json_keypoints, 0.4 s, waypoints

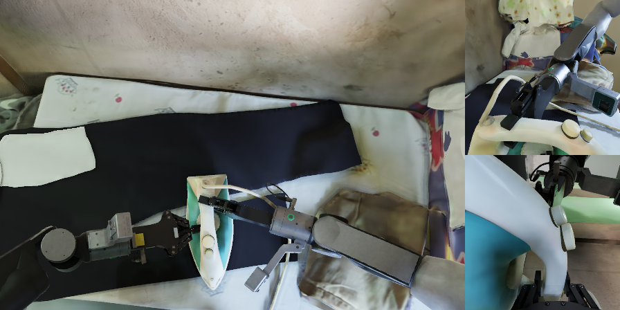R 331 101 110, 18 98 -4, 0 4 100, 28. L 278 114 83, 29 -92 -27, -95 -31 1, 0. Camera 171 29 948, 30 3 -95, 11 -99 0
{"right": {"points": [309.1, -17.4, 114.4, 331.1, 99.7, 86.2, 330.9, 101.5, 134.0]}, "left": {"points": [243.0, 224.2, 115.2, 268.6, 111.0, 83.0, 287.6, 117.2, 82.7]}}

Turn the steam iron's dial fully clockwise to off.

{"right": {"points": [309.2, -17.4, 114.4, 331.1, 100.2, 100.1, 331.0, 100.9, 120.1]}, "left": {"points": [259.7, 229.7, 110.2, 285.2, 116.4, 78.1, 304.2, 122.6, 77.7]}}
